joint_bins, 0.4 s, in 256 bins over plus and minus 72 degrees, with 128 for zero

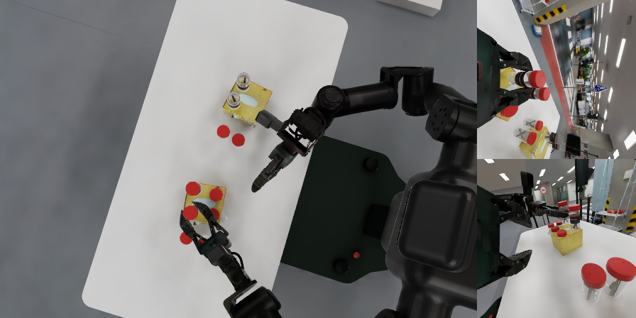R joints -6 -29 22 -111 -134 34 -50, 381 26 151, 27 80 -54, -33 -45 -83, 62. L joints -19 53 -40 -106 48 9 3, 560 146 164, 79 -53 -30, -56 -83 -4, 38. Camera 441 39 1372, 2 -6 -100, -95 -31 0

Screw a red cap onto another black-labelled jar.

129 126 127 126 126 129 128 167 129 124 129 134 126 126 123 64
